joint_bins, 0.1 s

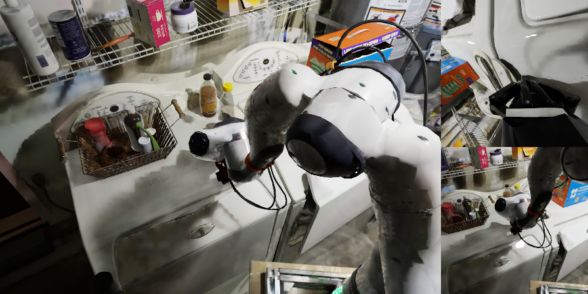R joints 70 27 -23 -123 -60 143 73, 475 356 16, 60 -31 -74, -27 79 -56, 0. Camera -273 352 850, 68 6 -73, 8 -100 -1

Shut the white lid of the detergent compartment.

128 128 128 128 128 128 128 0
